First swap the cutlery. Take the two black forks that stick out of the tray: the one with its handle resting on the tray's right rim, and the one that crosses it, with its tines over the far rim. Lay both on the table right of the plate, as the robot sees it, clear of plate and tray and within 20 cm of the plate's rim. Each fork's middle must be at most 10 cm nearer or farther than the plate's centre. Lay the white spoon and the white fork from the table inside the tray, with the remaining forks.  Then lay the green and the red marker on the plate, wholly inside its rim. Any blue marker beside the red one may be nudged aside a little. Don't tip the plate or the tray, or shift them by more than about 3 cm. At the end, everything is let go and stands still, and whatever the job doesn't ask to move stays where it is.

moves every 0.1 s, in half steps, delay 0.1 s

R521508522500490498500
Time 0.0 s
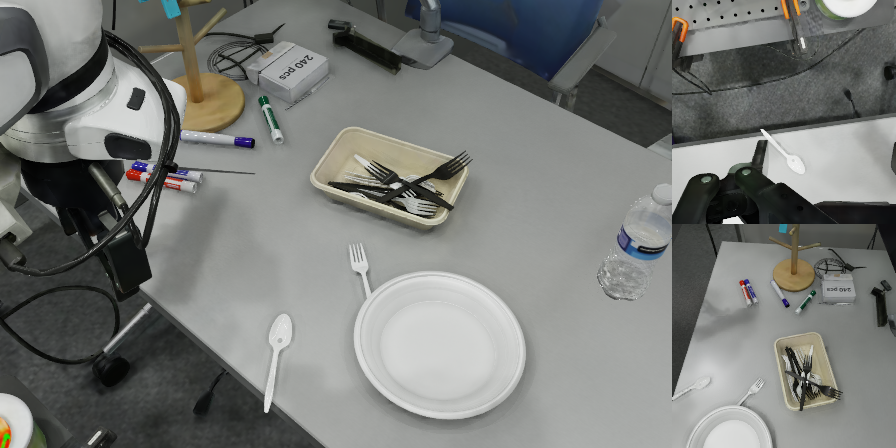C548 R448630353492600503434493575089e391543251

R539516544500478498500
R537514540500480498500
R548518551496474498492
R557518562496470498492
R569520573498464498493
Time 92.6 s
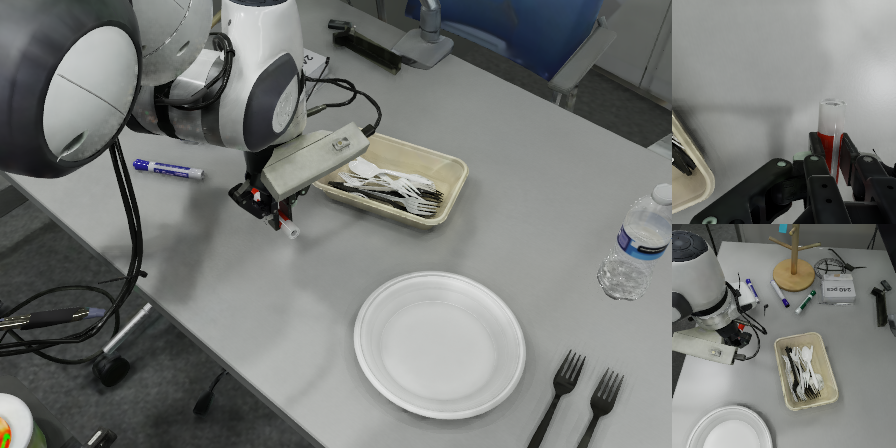C548 R484688417502600499420501440017e450550330

R545494434500526504490
R552496430500530504490
R542496441500524504490
R543498439502524502490
R545500438502526502490
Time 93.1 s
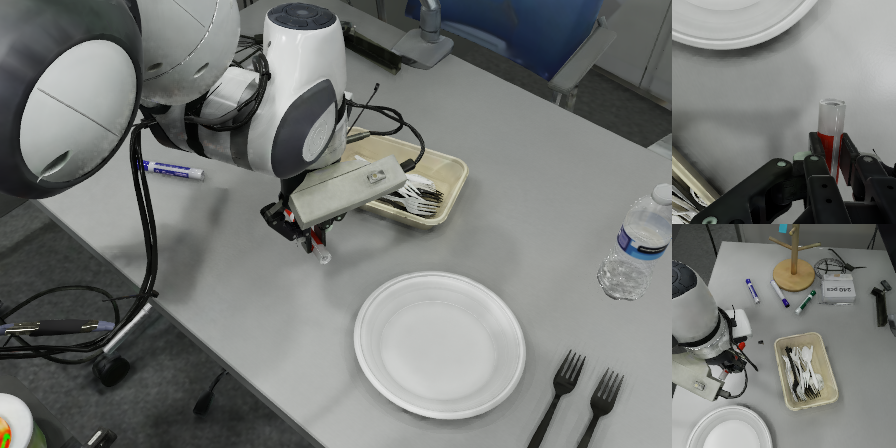C548 R495687407501600499412501453017e452548326

R551500432502530502490
R540500441502524504490
R542500441502524504490
R543502439502526504490
R551504434500530504490
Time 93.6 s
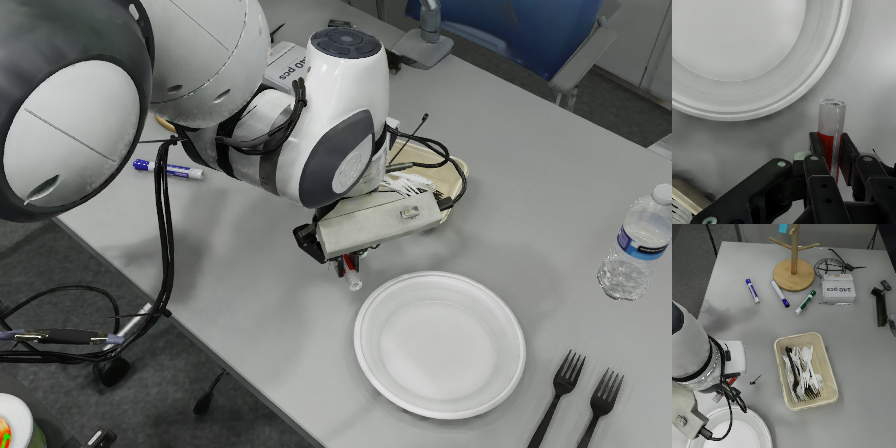C548 R507688397501600499405501468017e455548323

R540502445500524502490
R542504445502524502490
R544506445502526504490
R551510438502530504490
R540508449502524504490
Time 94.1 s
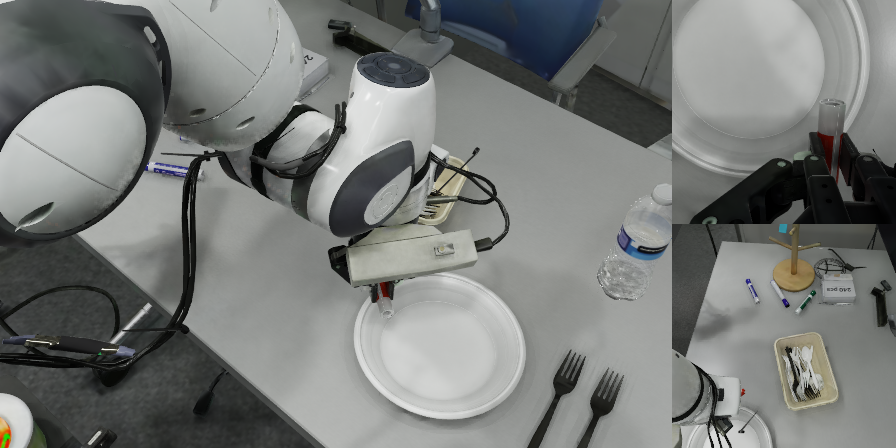C548 R519689386501600499401501486017e458548320

R542516449502528504490
R545524451502534504490
R534524462502530504490
R531546470502518502490
R524560483502510504490
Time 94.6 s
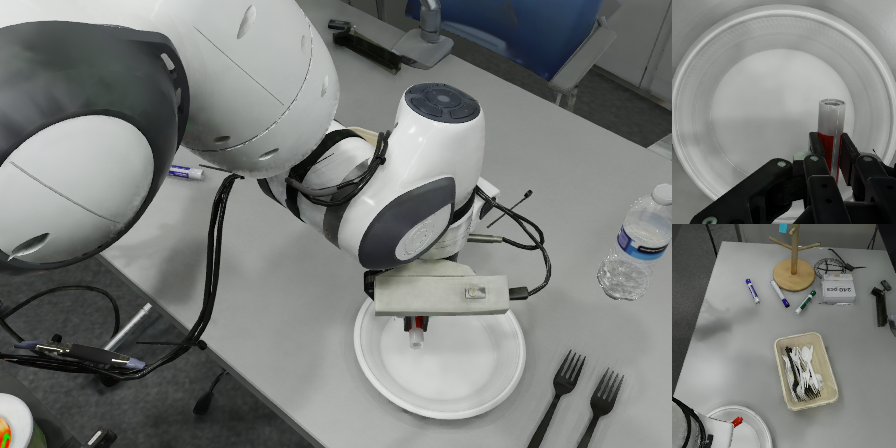C548 R527691377502600499400502501017e461549319

R521570490502504504490
R516560496
R512554503
R509548505
R507544507
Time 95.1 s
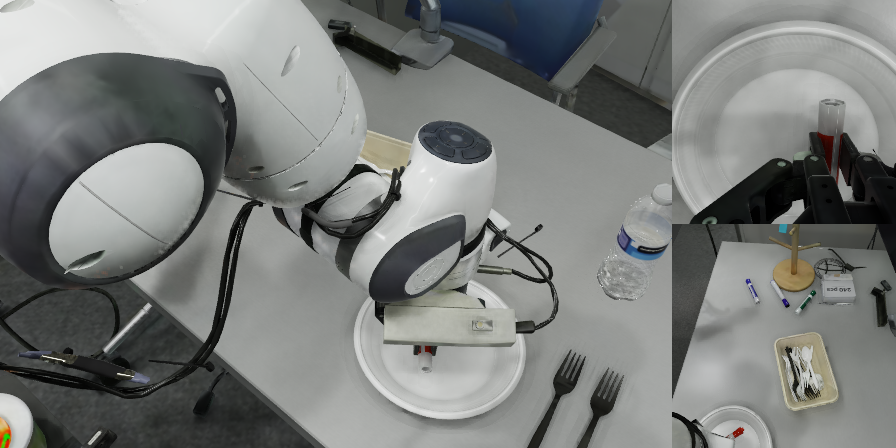C548 R530700375501600499400501504017e465553321

R505538506
R504534504
R502532504
R502530502
R502528502
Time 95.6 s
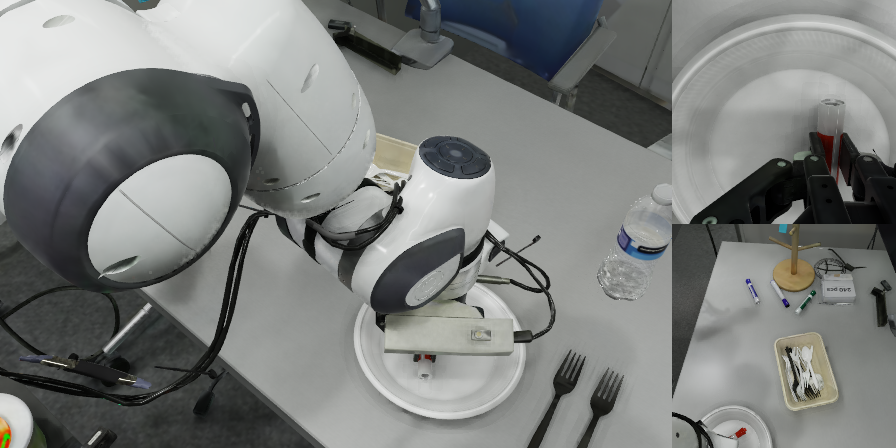C548 R530704376501600499400501504017e467556322

R500524500
R496518496
R496514496
R498512496
R498510496
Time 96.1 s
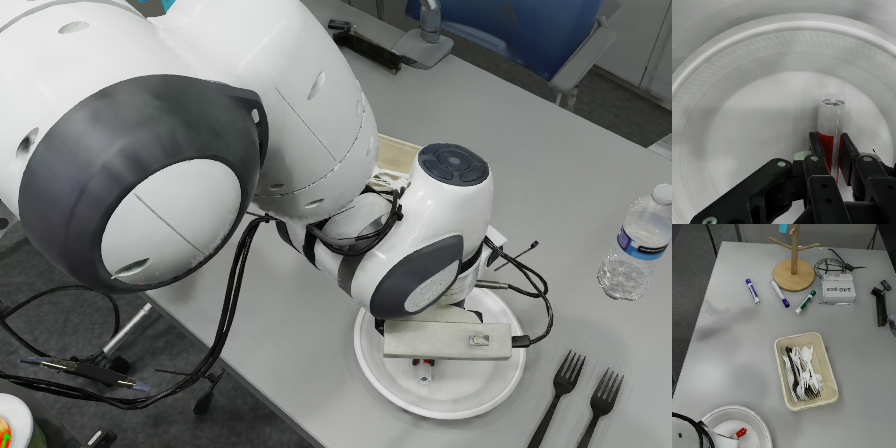C548 R530706376501600499400501504017e468557323

R498510496
R496510496
R496510496
R496510498
R498508498
R498504500
hold
R496498504
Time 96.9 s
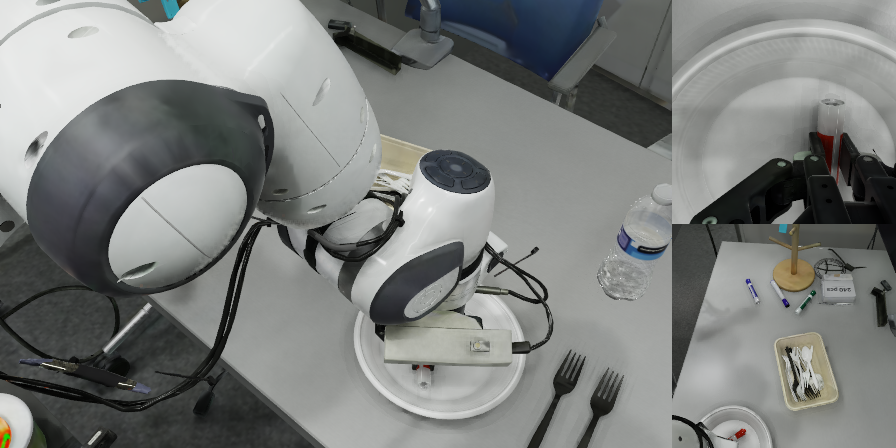C548 R530707375500600500400500503017e469558323

R496498504
hold
hold
hold
hold
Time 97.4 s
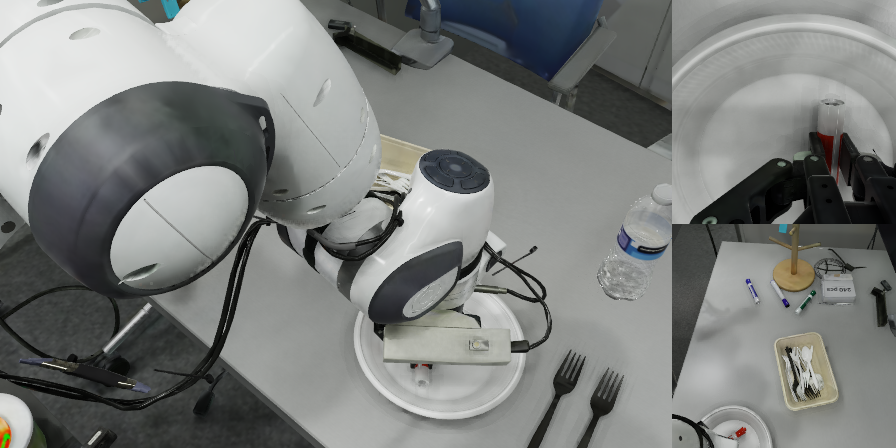C548 R529707375500600500400500503017e469558323

hold
R500498500500500500519
R500498500500500500519
R500498500500500500519
R500498500500500500511
hold
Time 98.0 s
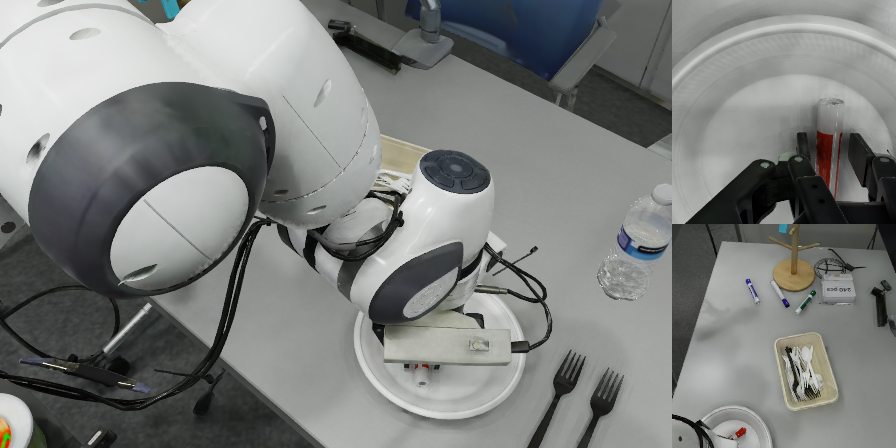C548 R529707375500600500400500503037e469557323

hold
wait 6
R496468496
R493438495
R480408520
R463388543502498502500
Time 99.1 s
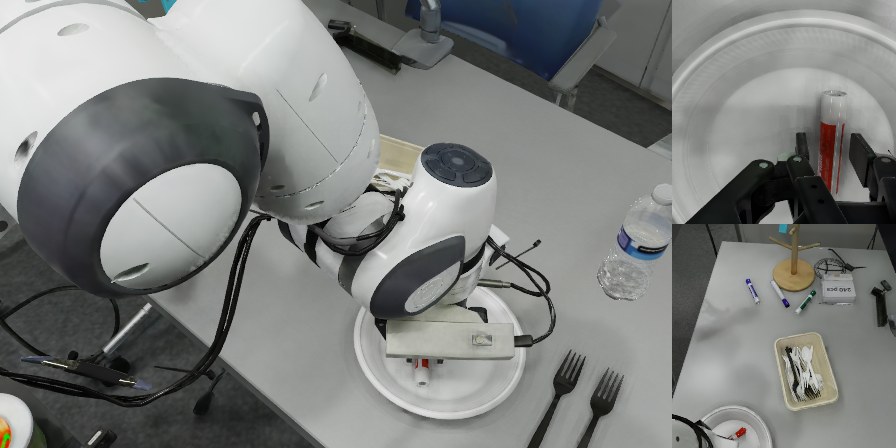C548 R530702377501600501400501503037e467555322

R449408562504496504500
R442436571504494504500
R440468571504494504500
R453492550
R456500553502498504500
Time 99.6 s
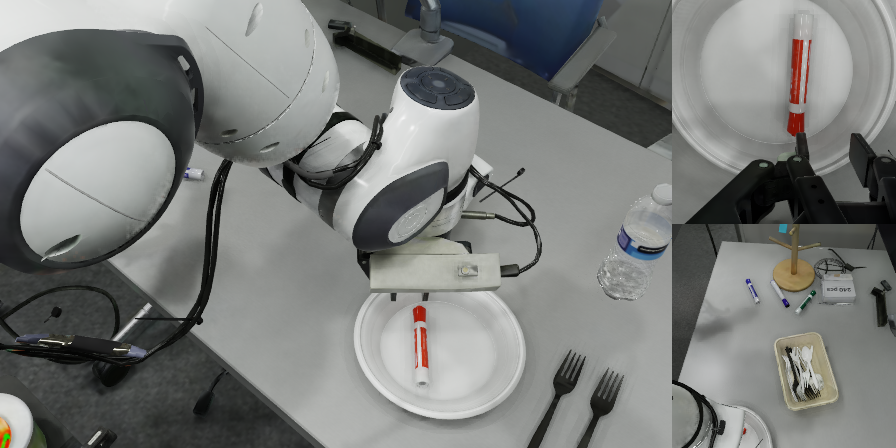C548 R522688391500600507400500497037e461549320

R461498561504498502500
R458496575506498501500
R469498564
R470502570504500500500
R468504576506500499500
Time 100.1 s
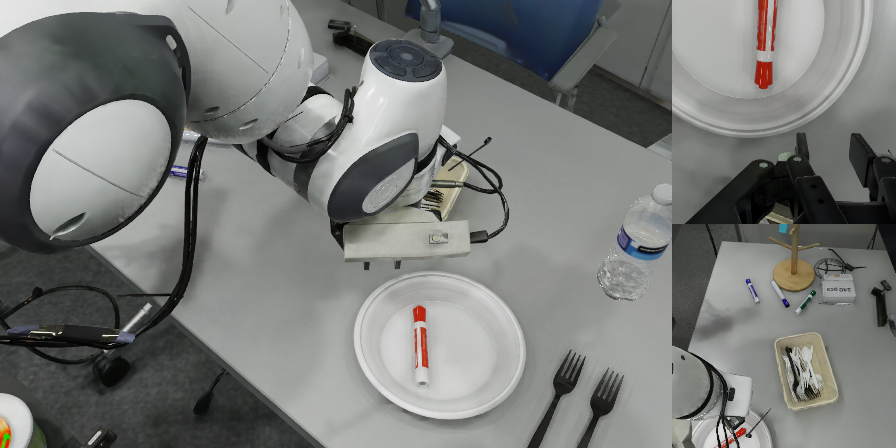C548 R515686402499599511400500493037e459549322

R466506586506500499500
R472510572
R470514574506502501500
R471514580506500501500
R466514588508500501500
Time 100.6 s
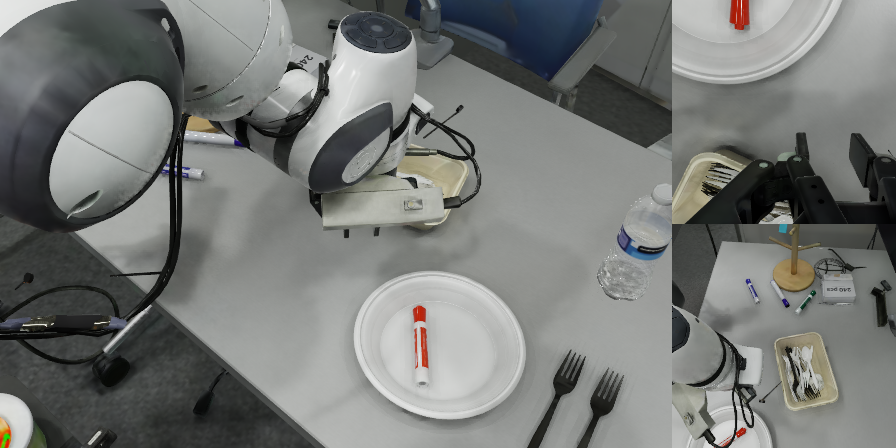C548 R508684415498599515401500490037e457551326

R474514573506500501500
R471516578506500499500
R471516582506500499500
R466516590508500499500
R472518576
